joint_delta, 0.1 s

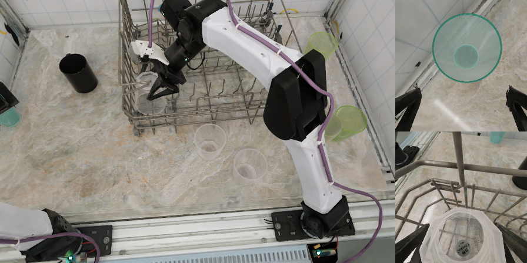R joints 35 133 126 -65 -50 -62, 342 91 163, -27 74 -62, 95 29 -6, 69. L joints 28 93 67 -39 -6 -10, 326 503 108, 32 29 -90, 65 -76 -2, 95. Camera -48 -4 686, 44 -4 -90, -8 -100 0

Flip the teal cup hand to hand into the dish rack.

R514477449613515533478 L508554494595509518501
